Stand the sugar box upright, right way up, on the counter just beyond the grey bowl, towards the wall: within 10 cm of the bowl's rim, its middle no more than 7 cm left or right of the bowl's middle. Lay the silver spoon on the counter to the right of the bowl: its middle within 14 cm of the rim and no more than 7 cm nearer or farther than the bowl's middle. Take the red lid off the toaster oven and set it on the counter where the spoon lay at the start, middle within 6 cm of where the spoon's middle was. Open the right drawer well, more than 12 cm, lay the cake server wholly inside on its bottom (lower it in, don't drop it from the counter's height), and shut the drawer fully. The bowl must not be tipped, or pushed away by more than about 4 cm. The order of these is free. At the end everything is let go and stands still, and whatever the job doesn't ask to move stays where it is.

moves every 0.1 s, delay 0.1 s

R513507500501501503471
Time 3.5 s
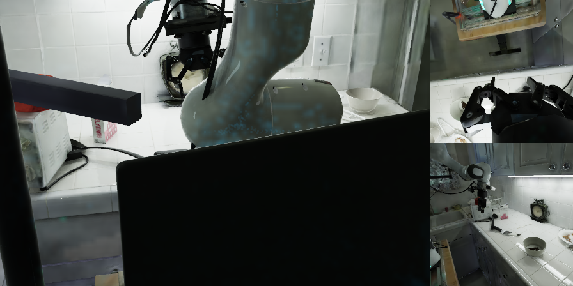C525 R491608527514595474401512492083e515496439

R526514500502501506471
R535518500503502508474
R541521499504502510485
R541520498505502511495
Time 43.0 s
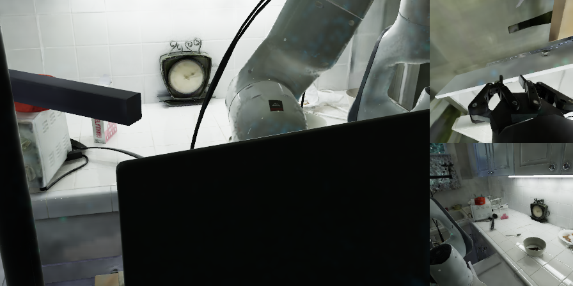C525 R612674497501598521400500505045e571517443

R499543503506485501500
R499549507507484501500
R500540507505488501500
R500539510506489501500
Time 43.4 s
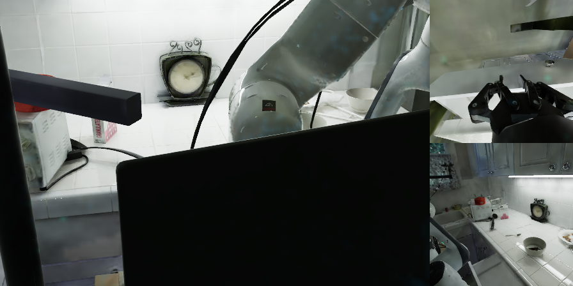C525 R611684496497596526400500491045e581526438

R499536515506489500500
R497528522506492500500
R496521528506495500500
R494513534506497501500
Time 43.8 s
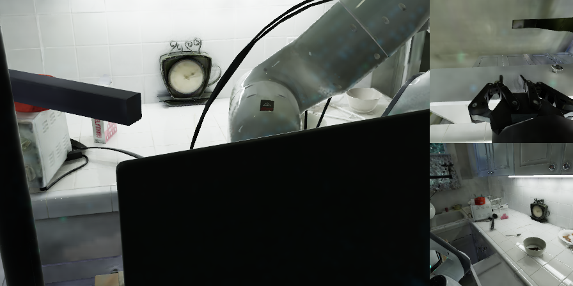C525 R611693500494595531402500482045e588536435

R493507538505498500500
R491505543504498500500
R489503552504498500500
R489503552503499501500
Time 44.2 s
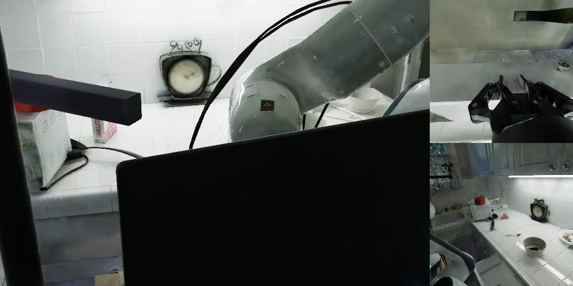C525 R610695508493593535402500480045e590541437

R488503557504500501500
R488503558504501501500
R488503553503501501500
R488503554503501501500
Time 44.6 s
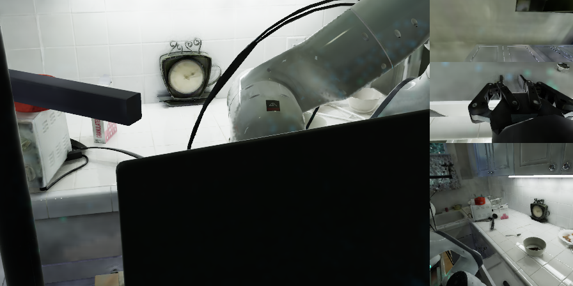C525 R608695519492592538402500479045e591543442

R488503556503501501500
R489503551503501501500
R488503554504501501500
R488503553504502501500
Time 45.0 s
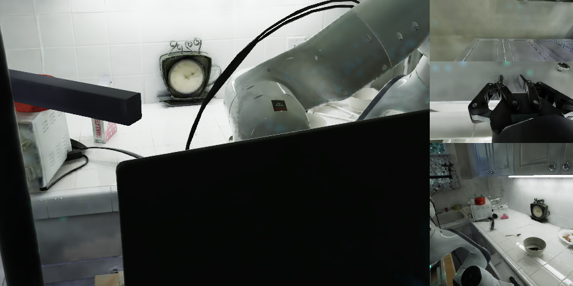C525 R605695533491591541402500479045e591546450

R489504551503502501500
R491504539502502501500
R492504535
R492504530502501501500
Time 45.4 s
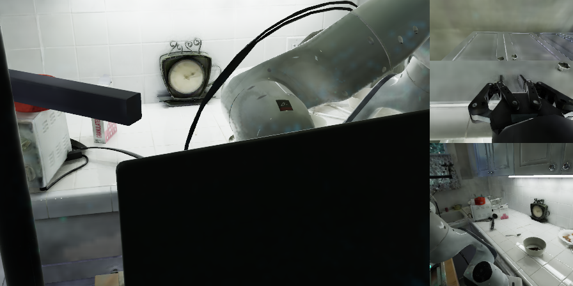C525 R603694544491590543402501479045e590549455

R493504528
R493504526
R493504524
R493503523
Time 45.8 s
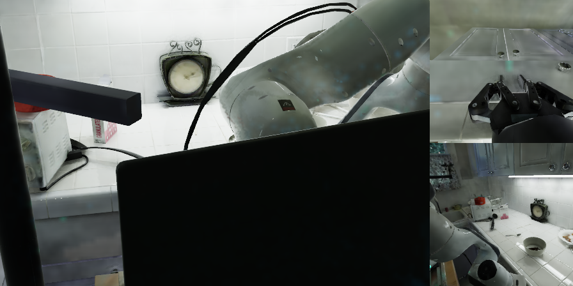C525 R602695550491589545402501479045e590551458

R493503522501501501500
R493503521
R493503520
R494503518
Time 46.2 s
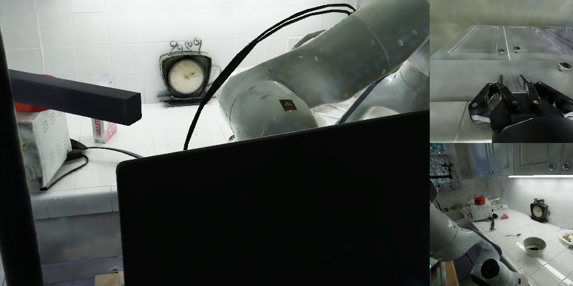C525 R601695553491588546402501479045e590552460

R494503515
R494503513
R494503513
R494503513
R494503513
R494503513
R494503513
R494503513
R496499499500501501494
R498495485499501501494
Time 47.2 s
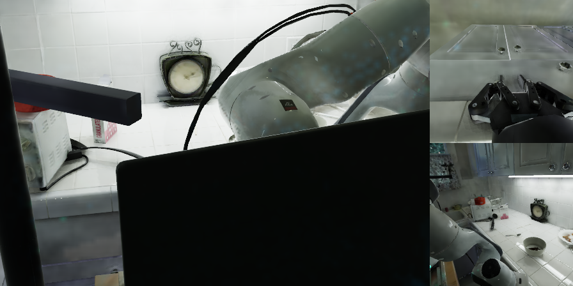C525 R601695554491588546402501479044e590552460

R499492473
R496479456497500500500
R492465444495499500500
R481446450492498499500
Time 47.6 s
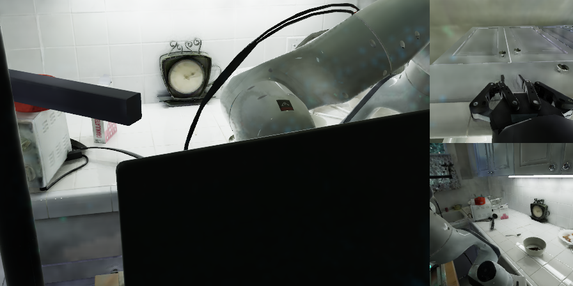C525 R604693548492588546402500482039e590549456

R471431460490497498500
R460423471487497498500
R463442478487498499500
R462443477486499499500
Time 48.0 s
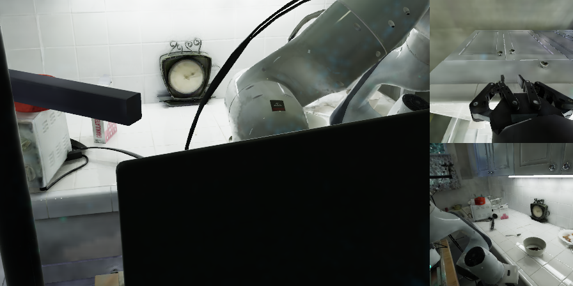C525 R600676541493590544402502480039e583533449

R457447481485503500500
R448445487485506501500
R446454492486509500500
R448464495487510500500
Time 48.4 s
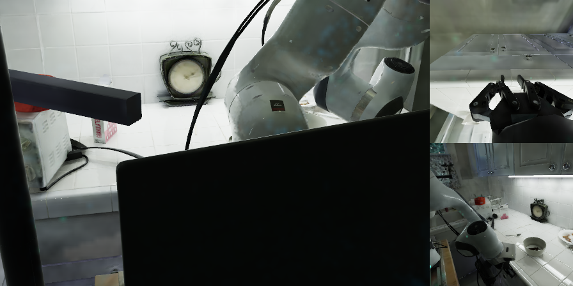C525 R589660542493593536402499481039e569517450

R452473496488511499500
R465483495490510499500
R466485498491510500500
R465487501491511500500
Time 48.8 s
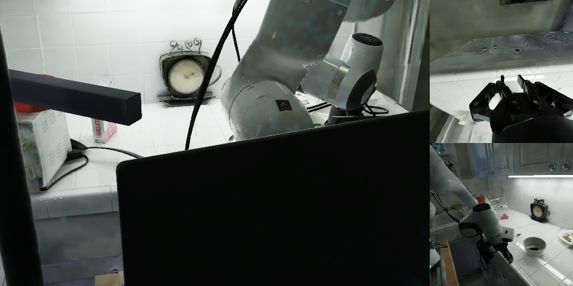C525 R575651545495595530401498489039e554508454

R462486505491511500500
R469489503492509499500
R468487505492510499500
R468487506492511499500
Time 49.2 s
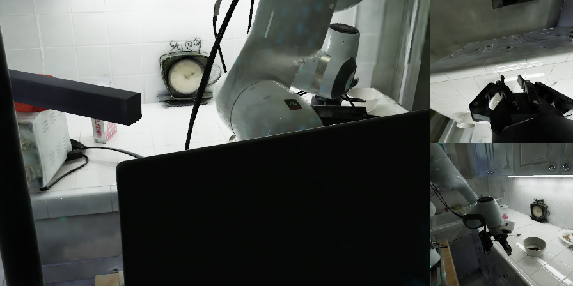C525 R564648549496596526400496497039e545505457

R464486509492512499500
R472488507493509499500
R472489509493509498500
R472490511492510498500
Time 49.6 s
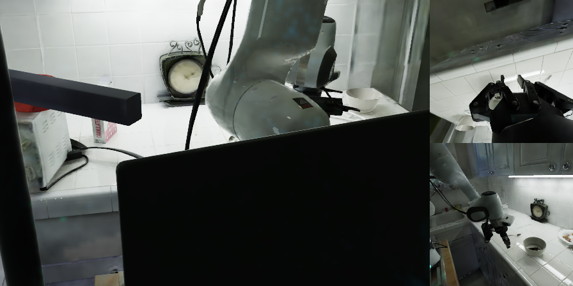C525 R553645553496597522400495505039e539504459

R468491515492511499500
R474492512493509499500
R474494514493510498500
R473497515493511498500
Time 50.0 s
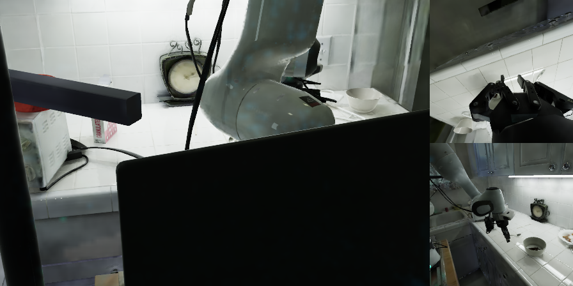C525 R544643557497598519401495512039e535503460

R469499519492512498500
R474501516493509499500
R474504519493509499500
R474507521493510499500
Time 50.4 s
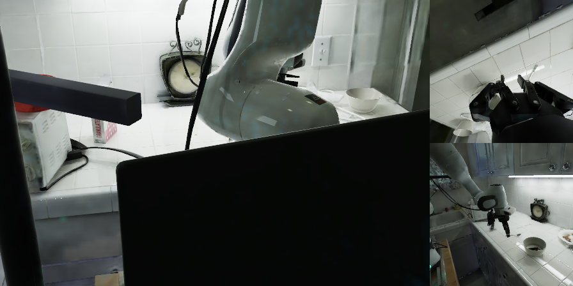C525 R533641563499599515402495522039e533504464

R471509525492512499500
R477509520493510499500
R476512522493510499500
R477514524493510498500
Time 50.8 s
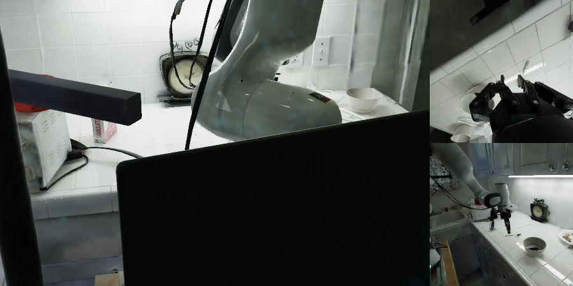C525 R523642570498599511405495530039e533507470

R475515526492511498500
R479514523493509498500
R483514521494508497500
R488514518494508497500
